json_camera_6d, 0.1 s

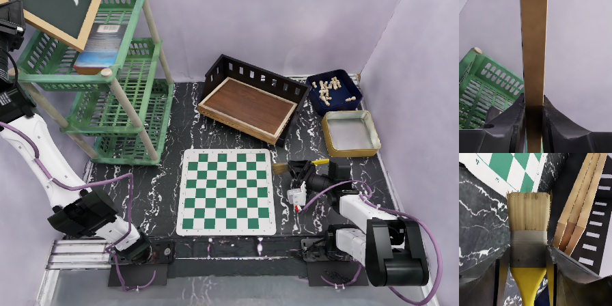R 215 57 976, -79 -18 59, -26 -78 -57, 37. L -453 -305 582, -15 -97 18, 73 -23 -65, 14. Camera 948, -2 -50 -86
{"right": {"position": [0.215, 0.057, 0.976], "rotation": [-0.563, 0.603, -0.566, -0.258, -0.778, -0.573], "gripper": 0.037}, "left": {"position": [-0.453, -0.305, 0.582], "rotation": [-0.671, -0.039, -0.740, 0.727, -0.231, -0.647], "gripper": 0.014}}

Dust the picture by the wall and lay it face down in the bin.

{"right": {"position": [0.215, 0.057, 0.976], "rotation": [-0.561, 0.604, -0.566, -0.259, -0.778, -0.573], "gripper": 0.000}, "left": {"position": [-0.449, -0.304, 0.577], "rotation": [-0.665, -0.047, -0.746, 0.735, -0.219, -0.641], "gripper": 0.000}}
